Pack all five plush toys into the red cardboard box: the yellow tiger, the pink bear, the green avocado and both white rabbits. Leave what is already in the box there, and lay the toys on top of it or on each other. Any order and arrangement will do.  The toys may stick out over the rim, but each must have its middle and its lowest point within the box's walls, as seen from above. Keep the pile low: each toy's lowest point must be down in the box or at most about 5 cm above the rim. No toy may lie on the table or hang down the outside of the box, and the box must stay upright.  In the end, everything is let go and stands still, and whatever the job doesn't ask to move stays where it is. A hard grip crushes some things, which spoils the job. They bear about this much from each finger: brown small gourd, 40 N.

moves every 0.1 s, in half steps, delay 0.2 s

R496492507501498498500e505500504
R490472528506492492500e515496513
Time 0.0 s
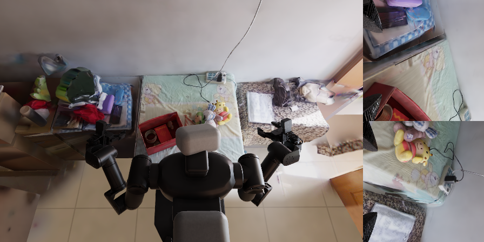C562 R628785396471558576593498537092e592780295 L405786395529558576592504461093e432776284

R477440556514484483500e530492527
R461406579522476477500e545486540
R442380595527468470500e559478551
R420360600531464463500e570468560
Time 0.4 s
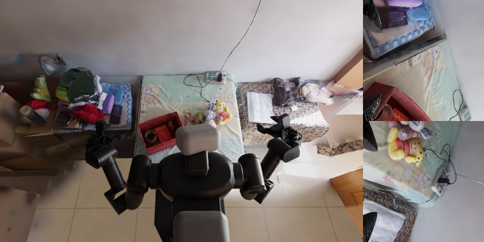C562 R625777404470556577589488543092e597778299 L405786395529558576592504461093e432776284

R397346596536460457500e576456565
R373342582537454453500e580444566
R357352560535452451500e586428566
R345368540535452448500e585414560
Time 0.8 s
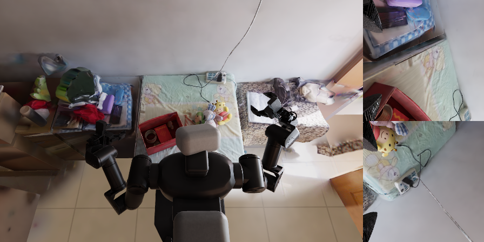C562 R608747423463546580568454558092e611771310 L405786395529558576592504461093e432776284

R342396515532454449500e583402550
R347430493526454449500e580390538
R367468476521458450500e576380524
R394502464513464453500e569374508
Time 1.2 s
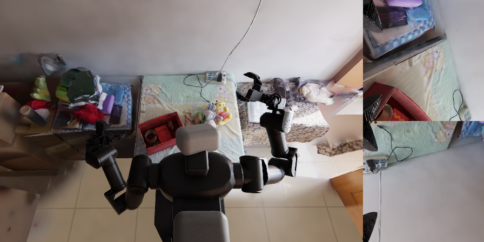C562 R576722430452542577524422558092e629752321 L405786395529558576592504461093e432776284

R425530456504468457500e560372490
R460548454501476462500e551374472
R493560455497486469500e540380455
R520564454491492477500e531390440
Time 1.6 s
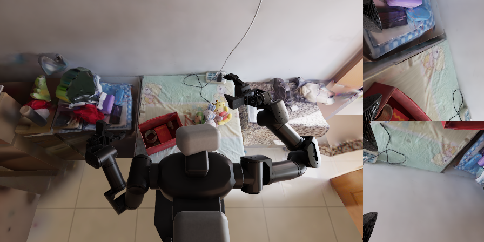C562 R556723422448552568484416552092e642727321 L405786395529558576592504461093e432776284

R543560455488500483500e522402430
R559552460490506490500e513416422
R563542459490510497500e505430419
R566534464489514501500e499442419
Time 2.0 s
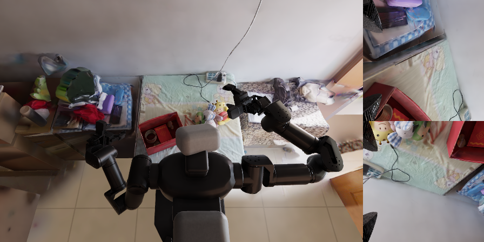C562 R559734414453563562470422555092e648707311 L405786395529558576592504461093e432776284

R561524467492516504500e494456425
R554516472495516506500e491468433
R540508476496514507500e490478443
R531506484498510506500e492486460
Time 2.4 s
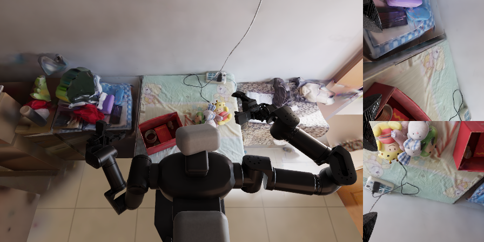C562 R573742406459567562476426563092e648694294 L405786395529558576592504461093e432776284

R516502490499504504500e495492475
R507500495e498498490
hold
hold
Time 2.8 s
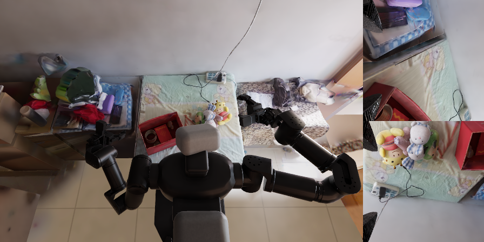C562 R578743403460566564483427566092e647691286 L405786395529558576592504461093e432776284

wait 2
R500502503e500502503
R498506506503498497500e502504507
R494514508504492493500e504508517
R490524510503488490500e505512525
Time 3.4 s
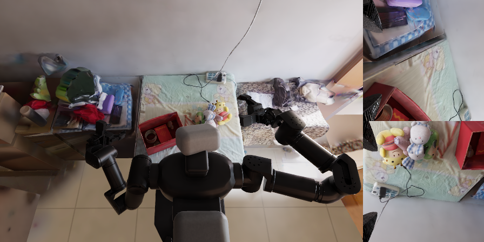C562 R579743403460566564483426565092e647692287 L405786395529558576592504461093e432776284

R489532514506486487500e507518532
R484540516506482484500e508522538
R480550515505478481500e507526542
R479556516508478481500e506530546
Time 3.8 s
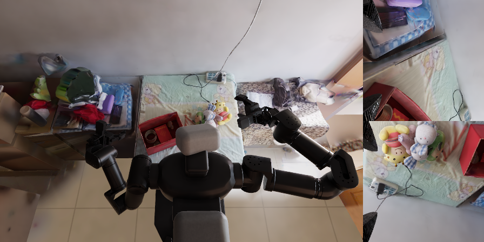C562 R577747406460567563470425560092e648695292 L405786395529558576592504461093e432776284

R476564514507476479500e504536545
R473572511506474477500e502540548
R472580508508472475500e499544548
R471586504508472475500e496548546
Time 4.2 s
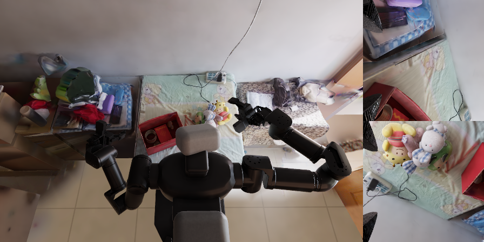C562 R572759410460569561449429548092e649701301 L405786395529558576592504461093e432776284

R472588503509472474500e494550545
R469588500509472474500e491552542
R470594496509474474500e488556539
R471594491508474475500e486556533
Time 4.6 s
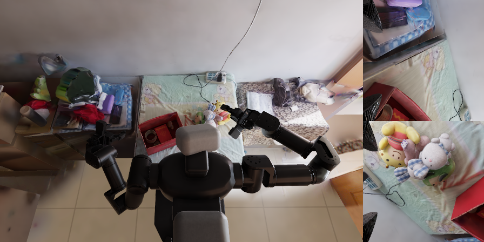C562 R567776411462572558427438529092e648711310 L405786395529558576592504461093e432776284

R471590489508474475500e483554530
R472584490509476476500e483552527
R473580485508478478500e482550522
R476574485507482479500e482546519
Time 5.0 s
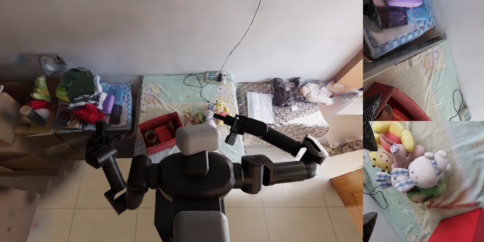C562 R561794410466575557412453509092e645722317 L405786395529558576592504461093e432776284

R477564486506484484500e483542514
R481552489506484487500e484536510
R486542491505488488500e486528507
R487528494505492491500e489520507
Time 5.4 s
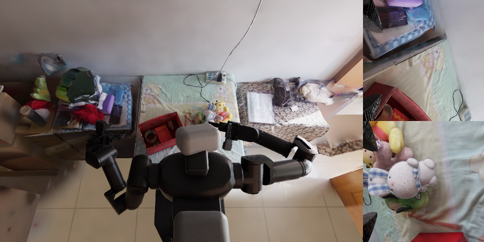C562 R557807408469576557406466494092e642731321 L405786395529558576592504461093e432776284

R491518495502496494500e493512505
R495510496e497506500
hold
hold
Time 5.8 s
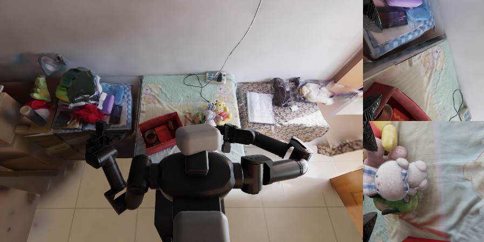C562 R555813407470577557405471489092e640734322 L405786395529558576592504461093e432776284

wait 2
R498510506
R495520512
R493526512
R494520508
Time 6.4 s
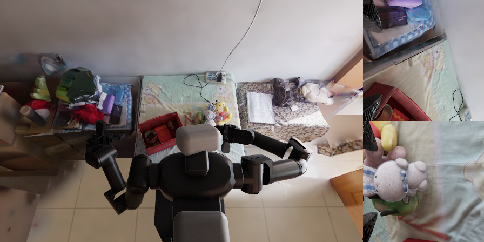C562 R555814408470576557405471489092e639736323 L405786395529558576592504461093e432776284

R492518509
R490520512
R489522514
R490522515
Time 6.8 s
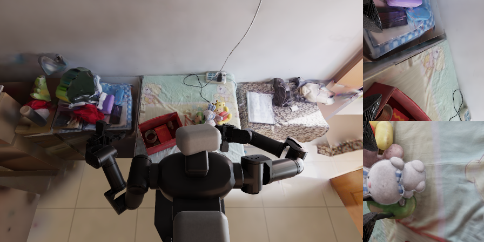C562 R554818410470577557405471489092e637738324 L405786395529558576592504461093e432776284

R490522518
R490522518
R489522517
R491518511
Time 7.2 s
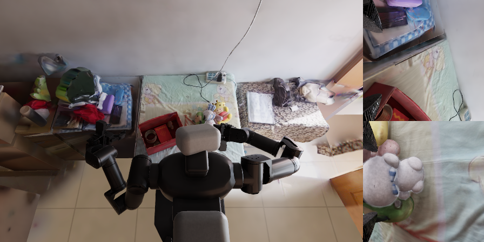C562 R551823413470577557405471489092e634742327 L405786395529558576592504461093e432776284

R494512508
R496508507
R496504505500498500460
R496500502500498500460
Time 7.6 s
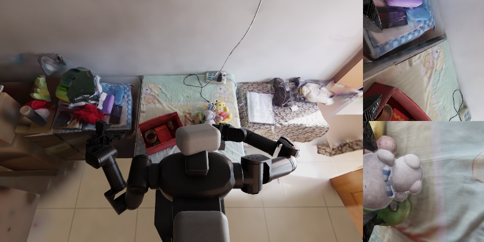C562 R550826416470577557405471489092e632744329 L405786395529558576592504461093e432776284

R499498502502498501460
R499500502502500501460
R501502498500500500460
R501500498500500500460
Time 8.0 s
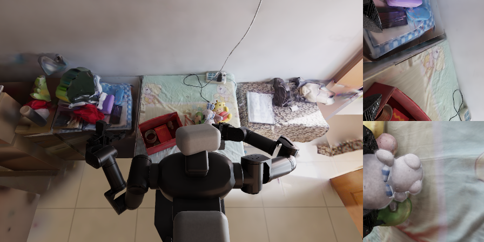C562 R550826416469576557405471488070e631745329 L405786395529558576592504461093e432776284

R502490494500500500460
R503478490
R499472489
R498468490
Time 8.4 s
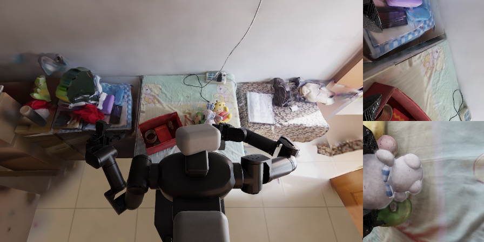C562 R550825415470576557405471488070e632744329 L405786395529558576592504461093e432776284

R500468490
R502468491
R500470490
R498474493
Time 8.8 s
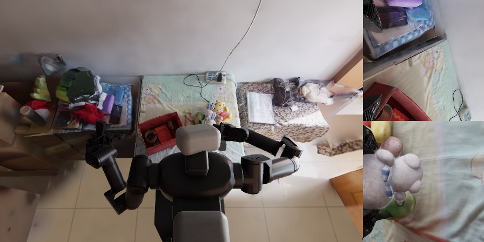C562 R550821413470577557405471488070e634742327 L405786395529558576592504461093e432776284

R498484499
R499494502
hold
hold
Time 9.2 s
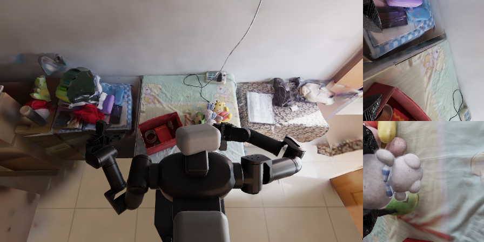C562 R551817412470576557405471488070e636740327 L405786395529558576592504461093e432776284

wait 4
R482490503499500504490e495502509
R439466511495500512490e483506530
R382434517492496522490e462510559
R338404514490492528490e445506582
R317384499485488527490e431494599
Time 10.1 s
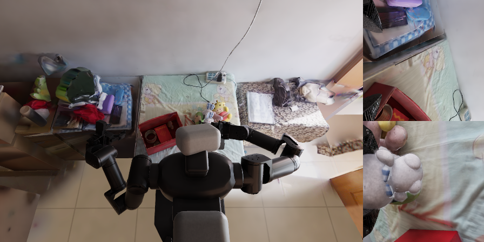C562 R546814412467577555406468489070e634740329 L405786395529558576592504461093e432776284

R310374475485480521490e420478605
R328378456486476514490e419462601
R360396444486476507490e424452585
R400422446492480501490e438454563
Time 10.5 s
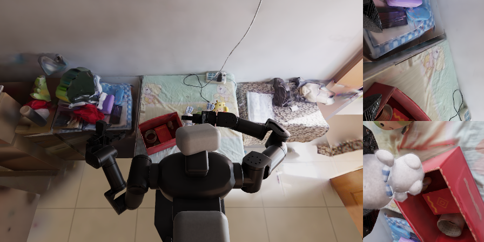C562 R505789408446574540416447485070e619738349 L405786395529558576592504461093e432776284

R441454464496486499490e461468538
R479484485498494499490e483486514
hold
hold
